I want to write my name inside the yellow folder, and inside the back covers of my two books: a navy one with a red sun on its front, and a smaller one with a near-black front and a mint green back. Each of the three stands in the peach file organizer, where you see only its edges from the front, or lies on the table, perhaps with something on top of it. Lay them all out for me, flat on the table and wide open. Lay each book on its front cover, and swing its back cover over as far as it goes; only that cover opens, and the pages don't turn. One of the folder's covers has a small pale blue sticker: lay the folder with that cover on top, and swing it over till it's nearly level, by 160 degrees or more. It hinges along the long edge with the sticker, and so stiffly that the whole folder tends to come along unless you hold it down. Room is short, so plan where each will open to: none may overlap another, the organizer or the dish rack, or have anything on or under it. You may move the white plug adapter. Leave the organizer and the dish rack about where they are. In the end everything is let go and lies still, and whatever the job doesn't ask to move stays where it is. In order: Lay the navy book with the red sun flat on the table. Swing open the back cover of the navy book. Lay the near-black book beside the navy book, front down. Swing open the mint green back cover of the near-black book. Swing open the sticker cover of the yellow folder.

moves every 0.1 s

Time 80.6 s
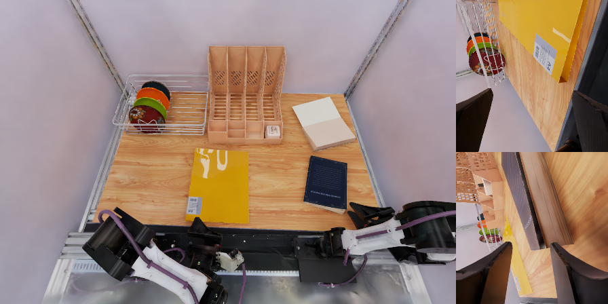C560 R609700310480536591517593467043 L471690290514547587498588452083

L466499530520496498500
L477502524515506498500
L487505520512514498500
L493506517510518499500
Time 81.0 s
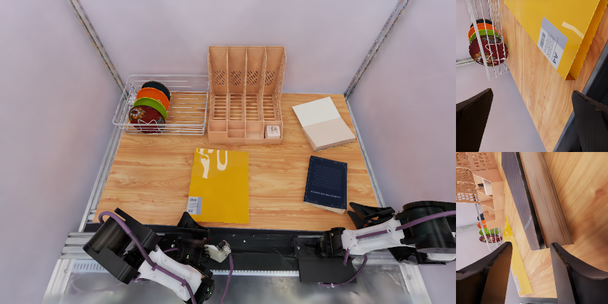C560 R609700310480536591517593467043 L462694296513540591502591459083

L500505512507517498500
L505503510507515499500
L504502510509513501500
L502501511510512503500
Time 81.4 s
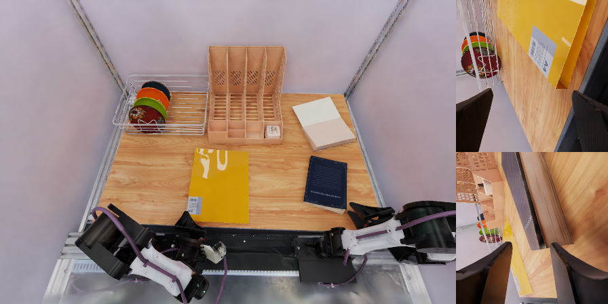C560 R609700310480536591517593467043 L463698297522541588504590457083

L501498510510511504500
L501496512511506506500
L501495514512502508500
L501494515513499509500
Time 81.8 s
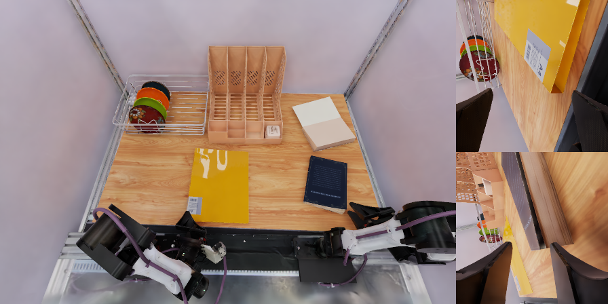C560 R609700310480536591517593467043 L463700298522541589503590457083

L501493513512500509500
L503491509511503506500
L502489508510506505500
L500489508510506505500
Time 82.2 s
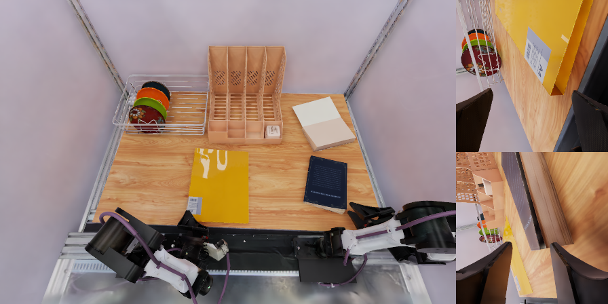C560 R609700310480536591517593467043 L463701299518540590503591459083

L500489508510506505500
L500489508510506505500
L499490508509505506500
L498491508508504505500
